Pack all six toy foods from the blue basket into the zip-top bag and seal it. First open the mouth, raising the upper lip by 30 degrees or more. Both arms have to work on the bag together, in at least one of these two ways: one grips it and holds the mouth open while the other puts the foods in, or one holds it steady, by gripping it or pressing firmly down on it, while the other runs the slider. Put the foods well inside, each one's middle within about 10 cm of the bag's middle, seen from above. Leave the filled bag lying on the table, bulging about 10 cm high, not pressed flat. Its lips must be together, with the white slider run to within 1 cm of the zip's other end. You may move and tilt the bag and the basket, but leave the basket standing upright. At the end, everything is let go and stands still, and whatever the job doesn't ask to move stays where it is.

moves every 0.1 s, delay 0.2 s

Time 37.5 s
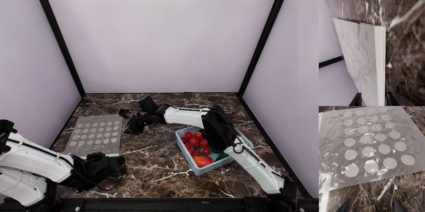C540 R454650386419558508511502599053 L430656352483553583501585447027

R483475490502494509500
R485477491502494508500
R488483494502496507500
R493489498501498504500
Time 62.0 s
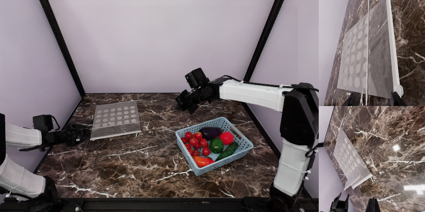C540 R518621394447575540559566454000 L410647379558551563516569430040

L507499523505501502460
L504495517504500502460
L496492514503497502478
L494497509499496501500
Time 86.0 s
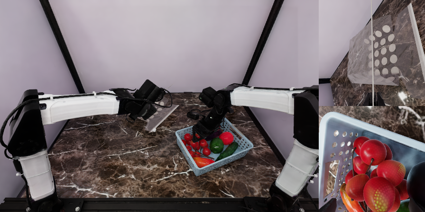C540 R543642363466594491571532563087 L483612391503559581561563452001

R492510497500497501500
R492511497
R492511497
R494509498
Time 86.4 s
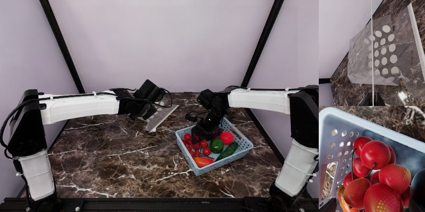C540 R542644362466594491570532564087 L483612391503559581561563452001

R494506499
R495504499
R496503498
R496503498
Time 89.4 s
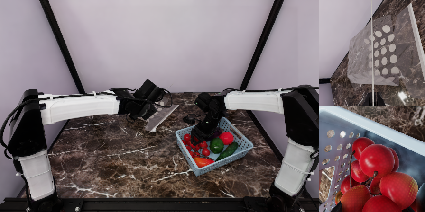C540 R540647362466593489568533565063 L483612391503559581561563452001

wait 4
R500483501
R500468501
R500445501
R501430498
R502422497
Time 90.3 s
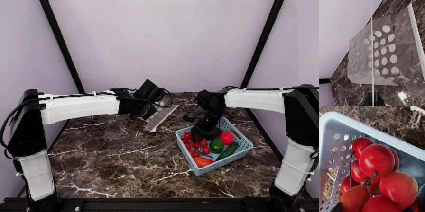C540 R540641363466593490568532566063 L483612391503559581561563452001

R503421496
R502441496497507501490
R502464495494514503490
R502489496489521504490
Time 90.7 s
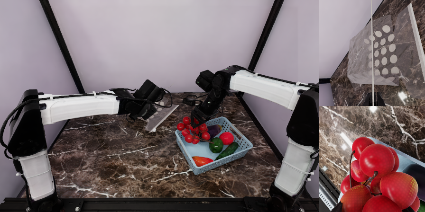C540 R537617368462592496567531568062 L483612391503559581561563452001

R498495500488525506490
R492494506490528509490
R487494511492529511490
R484494514493530513490
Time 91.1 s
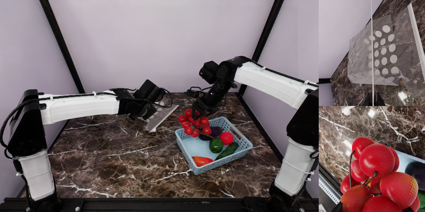C540 R538614370460591497578536551062 L483612391503559581561563452001

R483494516494530514490
R483493518495530515490
R483490519496530515490
R483489520496531515490
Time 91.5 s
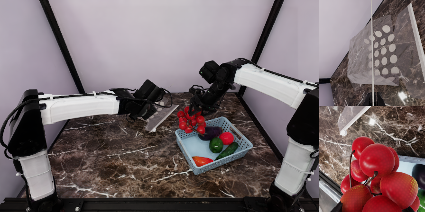C540 R535616375453588504586544527062 L483612391503559581561563452001

R482489520496531515490
R481491523497530515490
R481493525497530515490
R479496533498526514490
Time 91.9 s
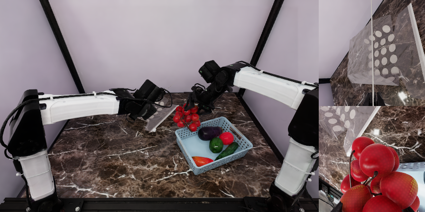C540 R531616382447584514585553501062 L483612391503559581561563452001

R476501538498522513490
R473506541498517511490
R476507536498513509490
R479502533500511509490
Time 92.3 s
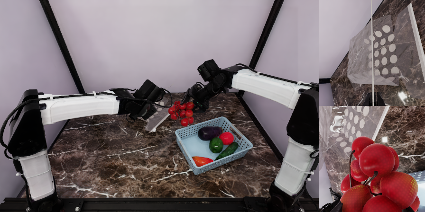C540 R526618392443579523577561480062 L483612391503559581561563452001

R482495528502510509490
R482492527502509508490
R483494525502507508490
R486496521502506506490
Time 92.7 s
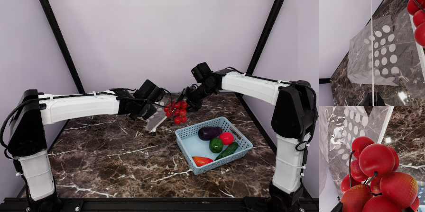C540 R522621399442577526572564473062 L483612391503559581561563452001

R489497517502506506490
R489495515502505506490
R489493516502505506490
R488493516502504505490
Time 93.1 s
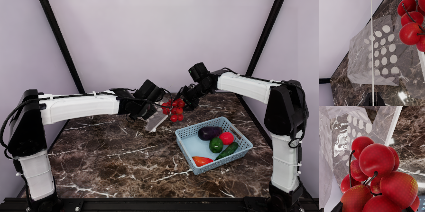C540 R520622402441576527570565470062 L483612391503559581561563452001

R488494515502504505490
R490494512502504505490
R493494509502503504490
R494492507503502504490
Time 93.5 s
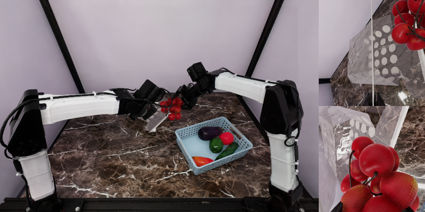C540 R518623405441575528568566468062 L483612391503559581561563452001

R494492506503502504490
R494492506503502504490
R494493506503502503490
R495494505502502503490
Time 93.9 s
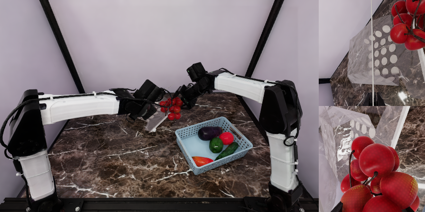C540 R518622405440574529567567468062 L483612391503559581561563452001

R497496503
R499497502
hold
hold
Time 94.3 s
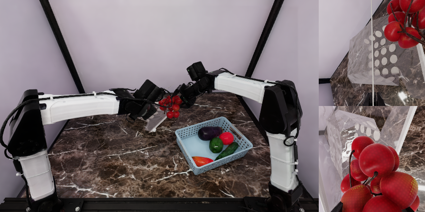C540 R517621407439573531565569468062 L483612391503559581561563452001

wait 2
R489507505
R477513511499499498490
R476514512
R473518510
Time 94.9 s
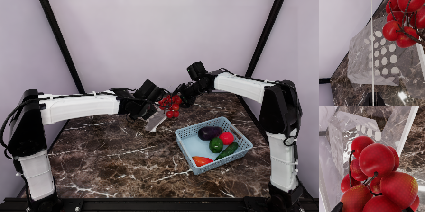C540 R514622410438572533565570469062 L483612391503559581561563452001

R477520503497499497490
R479515505498499498490
R481514505
R485514502
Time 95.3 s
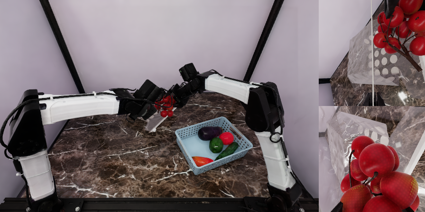C540 R508626414439572532565569469062 L483612391503559581561563452001

R487512501
R488509500
R488507500
R491506499
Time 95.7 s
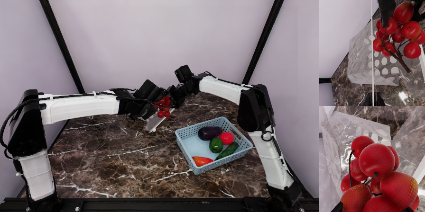C540 R505629416439573531566568468062 L483612392502558581561563453001

R495508496498500499517
R499509493498499499517
R500510493498499499514
R500510492 L503501499
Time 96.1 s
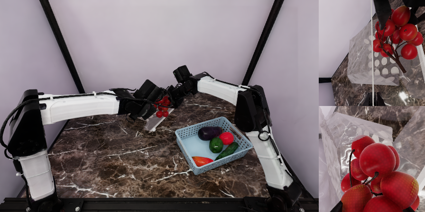C540 R504630417439573532565568467076 L482612392501557582562564455001

R499508492 L503501499
R499507492 L503500500
R499505492 L503499500
R499505492 L503499500
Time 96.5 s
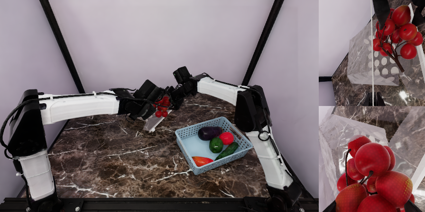C540 R504631417440573532565568467076 L482612392501558581562564454001

R499503493 L503499500
R499501493 L503497501
R499498494 L503496501
R499498494 L503496501
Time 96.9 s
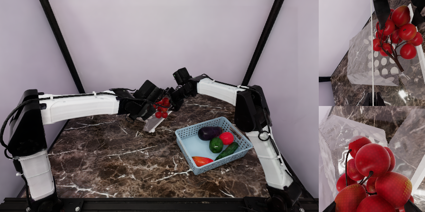C540 R504633416440574531566568467076 L482613391501559580561563452001

R499498495 L503496501
R499498495 L503496501
R499498495 L502496501
R499498496 L502496501
R498498496 L502497501
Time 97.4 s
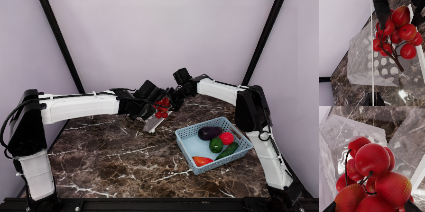C540 R504633416440574531566568467076 L482613391502559580561563452001

R498499497 L502497501
R498499497 L502497501
R498499498 L501497501
R497500498 L501498501
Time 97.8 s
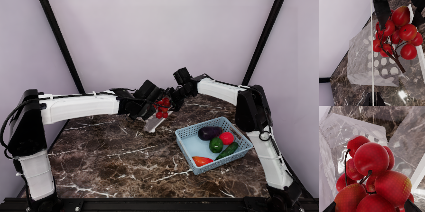C540 R505633416440574531566567466076 L482613391502559580561563452001

R497500498 L501498501
R498500499 L501498501
R498500499 L501498501
R498500499 L501498500
R498500499 L501498501
L501498500
L501498501
L501498500
L501498500
R498497500
R497495500
R505485496
R513475493
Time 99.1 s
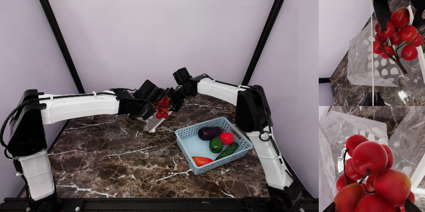C540 R504632415440574530566567467076 L482613391502559581561563452001

R522466490
R529459488
R531460491 L494505499498499502500
R538472489501502497500 L489510500496498504500
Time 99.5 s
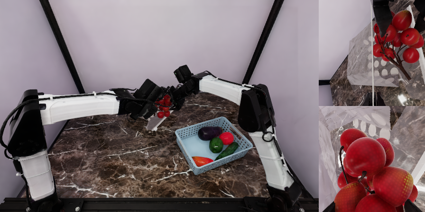C540 R506624409439574527568567469077 L486610392506556583563562453001

R546486487501501492500 L487511500496498504500
R545501488500502490500 L488510499496498504500
R549511488500502487500 L485502503495499500500
R550516487501502484500 L480496507494499496500
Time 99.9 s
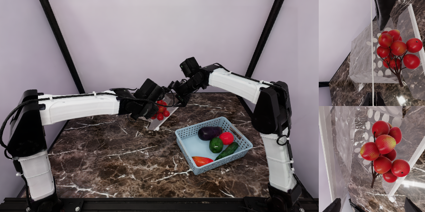C540 R511616401439575525571566474077 L486610391506557582562562452001

R552520485502502482500 L476490511493499493500
R554518485503502481506 L474483513492499490500
R555517485504502481506 L476481513492500488500
R554517486505502481500 L480480512492501487500
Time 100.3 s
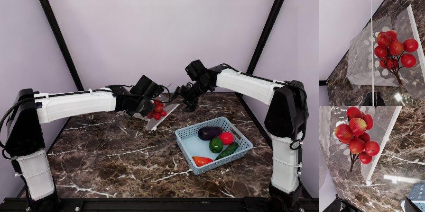C540 R520619392447582521579557479078 L480610394507562578565557449001

R555519484505501480500 L488485507494501489500
R555520484505501479500 L495490502496501493500
R554520484505502479500 L502494498498501495500
R553520483504501479505 L503495497499501496500
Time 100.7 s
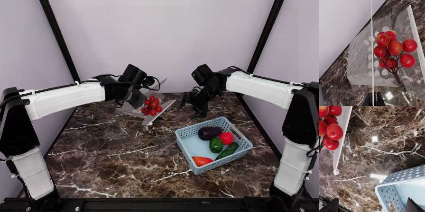C540 R531622383457588520587546485082 L474606398512566574570548446001

R553521481504501479505 L503495498499500496500
R551521480504501479500 L503494498499500497500
R551521479504500478500 L502494498500500497500
R551520480505500478500 L502495499
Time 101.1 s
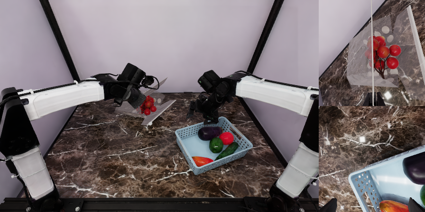C540 R543626372470593521595532492086 L474606398514567573570546445001

R550519482505501479500 L501497500
R542517489504503482500 L500497501
R538515493503503484500 L500498501
R535514496503504485500 L500498501
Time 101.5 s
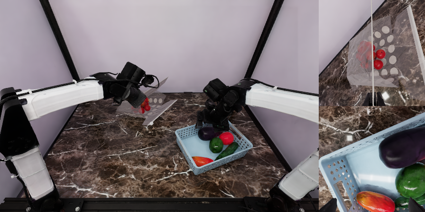C540 R551629364480596522598521498086 L474605397515567573571544445001

R535515494502504485500
R533513494503504486500
R530511497503505487500
R528511499503505488500
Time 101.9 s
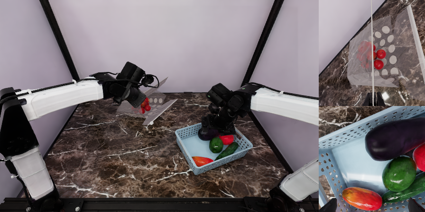C540 R555631361486596522599513502086 L474605397515567573571544445001

R527511500502506488500
R527512500502506489500
R526511500502506489500
R526511500502506489500
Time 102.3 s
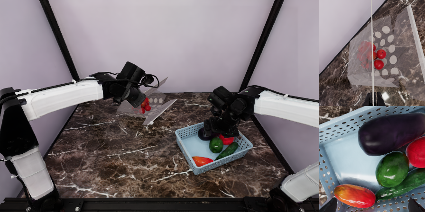C540 R558632358491597523600509504086 L474605397515567573571544445001

R523509503502506490500
R521509504502506491500
R520508505502506492500
R520508505502507492500
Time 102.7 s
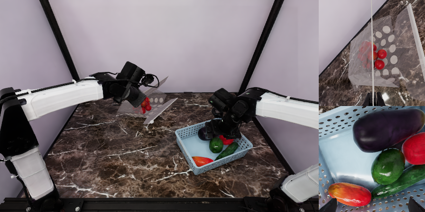C540 R560632357492597524600507504086 L475605398515566573571544445001

R519508506502507492500
R519508506502507492500
R517507506501507493500
R514506505501506495500
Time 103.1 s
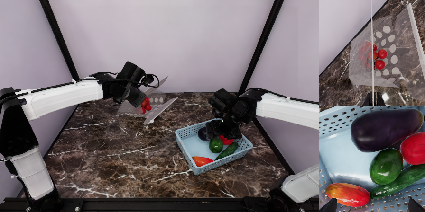C540 R561633357496597525600504504086 L475605398515566574571544446001

R509504504501505497500
R506503503500504498500 L499502500
R502502502
hold
